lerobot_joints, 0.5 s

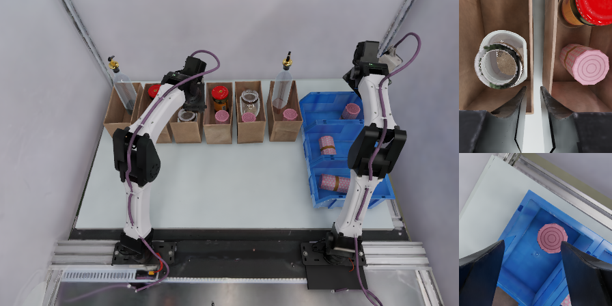R joints -10 125 125 -48 26 42, 539 -446 203, 51 -53 -67, -81 -55 -19, 69. L joints -21 123 119 -55 -10 -18, 481 146 164, 53 -1 -85, 1 -100 2, 17. Camera -170 7 951, 51 2 -86, 1 -100 -2
{"right_j1.pos": -9.6, "right_j2.pos": 125.2, "right_j3.pos": 124.6, "right_j4.pos": -48.3, "right_j5.pos": 26.1, "right_j6.pos": 42.0, "right_grip.pos": 79, "left_j1.pos": -21.2, "left_j2.pos": 122.9, "left_j3.pos": 118.6, "left_j4.pos": -55.4, "left_j5.pos": -10.3, "left_j6.pos": -18.5, "left_grip.pos": 19}

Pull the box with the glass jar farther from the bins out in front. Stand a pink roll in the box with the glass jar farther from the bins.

{"right_j1.pos": -9.7, "right_j2.pos": 128.3, "right_j3.pos": 123.4, "right_j4.pos": -55.3, "right_j5.pos": 24.4, "right_j6.pos": 41.4, "right_grip.pos": 80, "left_j1.pos": -21.2, "left_j2.pos": 122.9, "left_j3.pos": 118.3, "left_j4.pos": -54.8, "left_j5.pos": -10.1, "left_j6.pos": -18.3, "left_grip.pos": 19}
